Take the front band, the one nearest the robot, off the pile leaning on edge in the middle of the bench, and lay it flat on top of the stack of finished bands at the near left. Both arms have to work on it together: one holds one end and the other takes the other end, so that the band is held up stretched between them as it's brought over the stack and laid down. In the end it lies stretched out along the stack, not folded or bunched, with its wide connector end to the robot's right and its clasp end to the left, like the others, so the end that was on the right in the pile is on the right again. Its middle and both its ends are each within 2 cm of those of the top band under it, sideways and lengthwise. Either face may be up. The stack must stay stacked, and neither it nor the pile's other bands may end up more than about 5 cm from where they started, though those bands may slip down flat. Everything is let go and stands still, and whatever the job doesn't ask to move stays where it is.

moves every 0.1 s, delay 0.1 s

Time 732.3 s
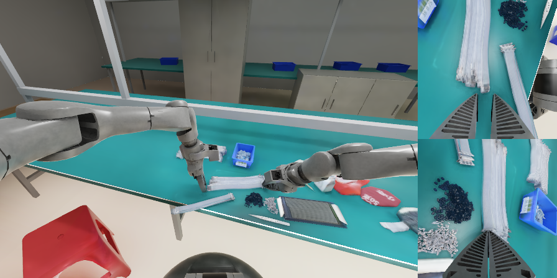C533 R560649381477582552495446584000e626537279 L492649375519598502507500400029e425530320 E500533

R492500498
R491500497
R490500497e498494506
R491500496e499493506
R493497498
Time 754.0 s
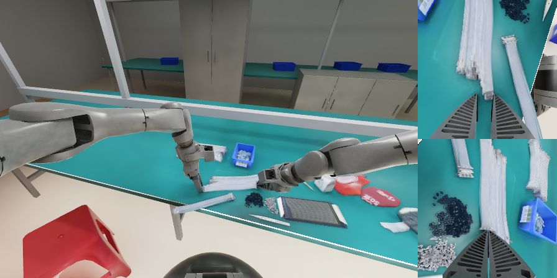C533 R553648381476582552495446584000e624530286 L488650376519598501507500400029e423530320 E500533

L498501506
L498501505
L498502505
L498502504
L498501504
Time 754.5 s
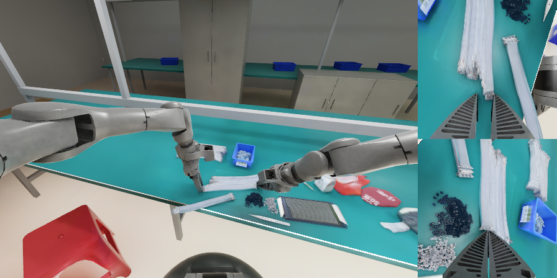C533 R553648381476582552495446584000e624530286 L488650376519598501507499400029e424530320 E500533

L498501504
L498502504
L498502504
L498501504
L498501504
L498502504
L498502504
L498501504
L498501504
L499501502502500500487
L499500500502500500487
L498500500501499500493
L498500501
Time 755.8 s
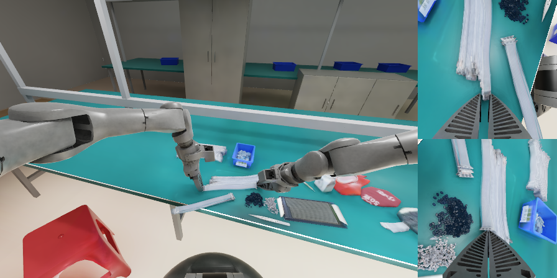C533 R553648381476582552495446584000e624530286 L489650376519598502506501400016e423530319 E500533

hold
hold
hold
hold
hold
hold
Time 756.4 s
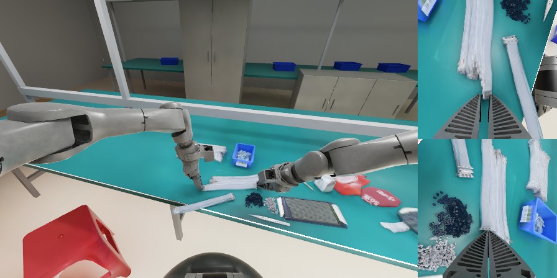C533 R553648381476582552495446584000e623530287 L488650376519598503507501400016e422530319 E500533

hold
R501495498494501498540 L501501499500500500494
R502491497488501496540 L501501499500500500494
R502484503488501495540 L501500499500500500492
R503485503489501495525 L501500499500500500493
R502490503493501496516 L501500499500500500494
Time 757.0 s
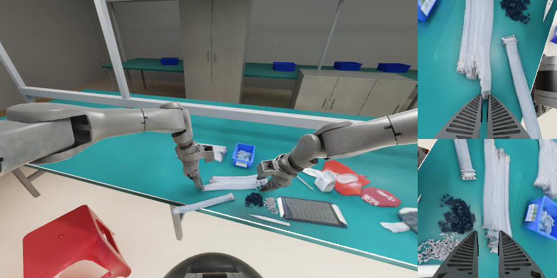C533 R554645378481590538494460591049e621525292 L488650376519598502508501400010e422530319 E500533

R500491502493501497506 L500501499500501500495
R499492499491501497500 L500501499500501500495
R498490502492501497500 L500501499500500500495
R499494502496500498500 L500501500500500500504
R497496502497500498500
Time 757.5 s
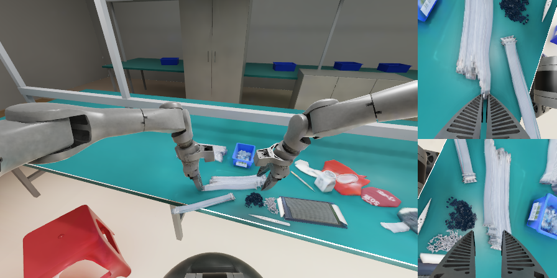C533 R554641378486596525493473596059e615520300 L489650375519598502508501400008e422530319 E500533

R495496500497500499500
R494496500497501499500
R495497499497501499500
R495497500497500499500
R496498499497500499500
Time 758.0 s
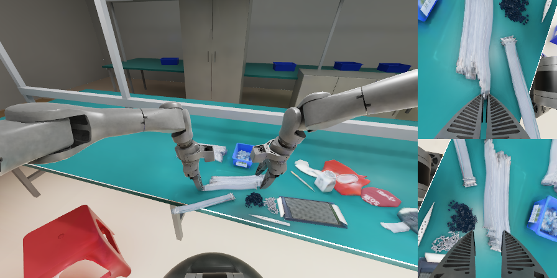C533 R552639377488597521493478597059e612519303 L489650375519598502508501400007e422530319 E500533

R496498500
R496499499498501499500
R496498499497501499500
R496498499496500499500
R495499498496500499500
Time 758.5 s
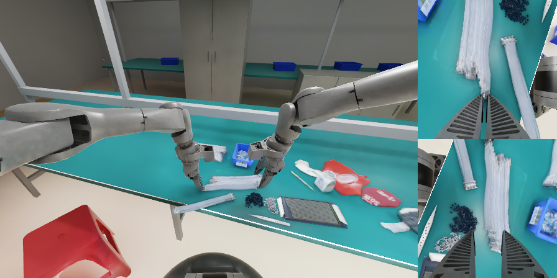C533 R551638377490598517493483598059e609517306 L489650375519598502508501400007e422530319 E500533

R493499498497500499500
R494500497497500499500
R495500497497501499500
R496500498
R498501498
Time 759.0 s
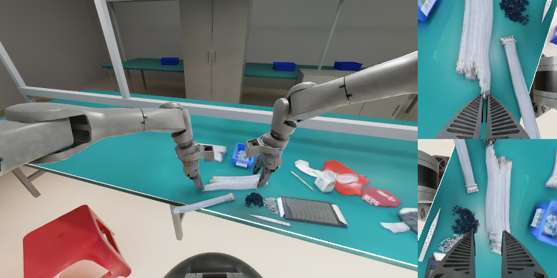C533 R549636377491599512493487599059e606517309 L489650375519598502508501400007e422530319 E500533

R499502498
R499502498
R499502498
R499502498
R499501499
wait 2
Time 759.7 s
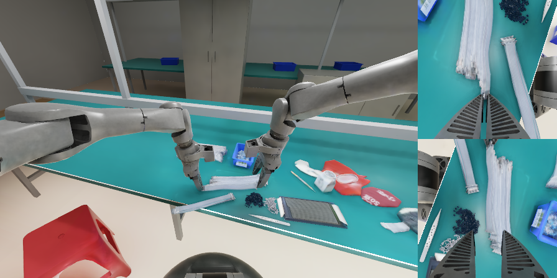C533 R549637376491599512494488599059e605517309 L489650375519598502508501400007e422530319 E500533

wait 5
R499500500498500500500 L500500500
L500499500
R497499501498499499500 L499497499
R497499499496500499500 L499497499
R496498500496500499500 L498496499501500501504
R497499500497500499500 L498495498501500501504
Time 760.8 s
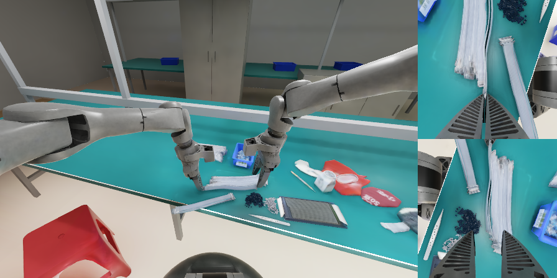C533 R548636376493599508494492600059e603517311 L488649374519598502507501400002e421530319 E500533

R497500500 L499496499
R498500500498500500500 L500496500
L500495499
R498499500498500499500 L500494499
R498499499 L500494499
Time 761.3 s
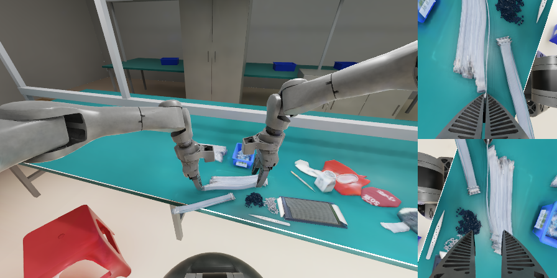C533 R547636376494600505494495600059e601517312 L488648373519598502507501400001e420529319 E500533

R499499500498500500500 L500495500
L500495500
R499500501498500500500 L500495499
R498499500 L500494499
R498499500498500499500 L500494499
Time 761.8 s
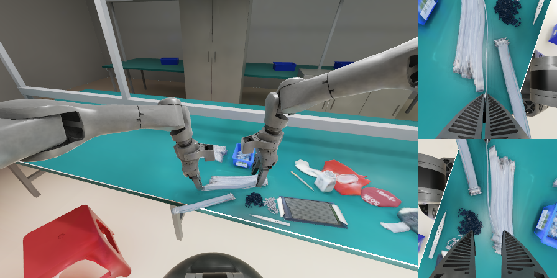C533 R547636376494600502494497600059e599517313 L488646372519598503507501400001e419528318 E500533

L500496500
L500496500
L500495500
L500496500
L500498501
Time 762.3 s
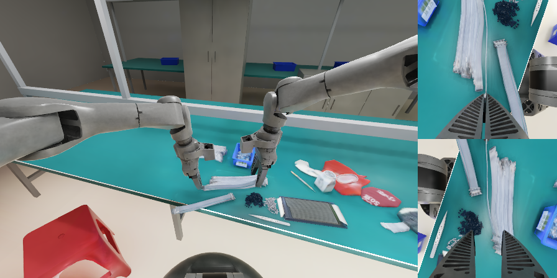C533 R547635376495600501494499600059e598517314 L488644371519598503507501400001e418527318 E500533

hold
hold
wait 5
R500503502499500500494
R500506503499500500494
R499508503499499500488
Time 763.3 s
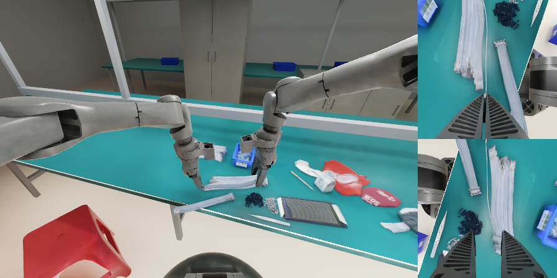C533 R547636376495600500495500600054e597517315 L488644372519598503507501400001e418527318 E500533

R499508502499499500491
R499507503
R499506503
R500506503
R500505503
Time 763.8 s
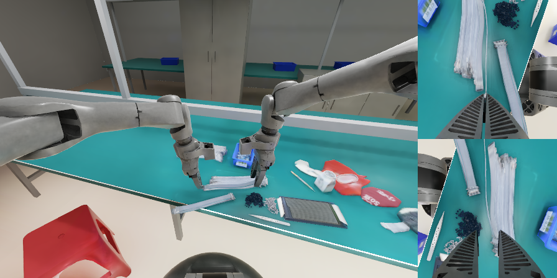C533 R547639377495600499495501600043e595520316 L488644372519598503507501400001e418527318 E500533

R500505503
R500505503
R500505503
R500505503
R500505503
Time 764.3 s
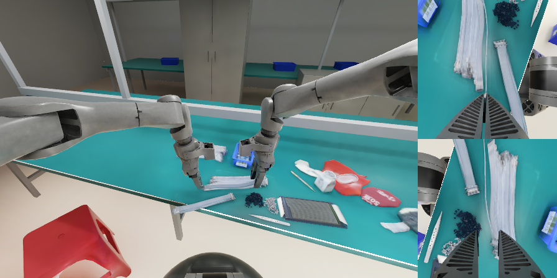C533 R547641377495600498495501600043e595521316 L488644372519598503507501400001e418527318 E500533

R500505502
R500506502
R500506502
R500504503
R500502503
